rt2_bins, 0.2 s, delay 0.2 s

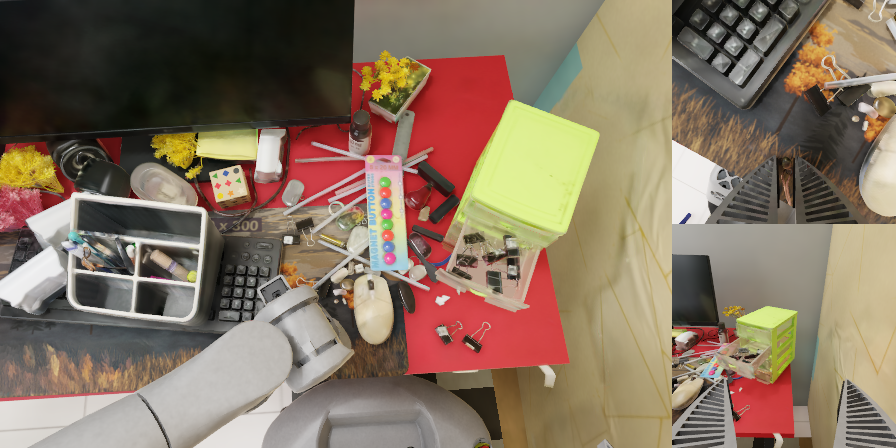R 352 -267 250, 93 -2 -38, -1 -100 2, 119. L 496 118 15, 3 1 -100, 49 -87 1, 16. Camera 429 84 841, 32 -2 -95, -7 -100 0

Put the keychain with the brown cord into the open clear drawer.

0 128 128 128 128 128 128 2 128 128 128 128 128 127 255
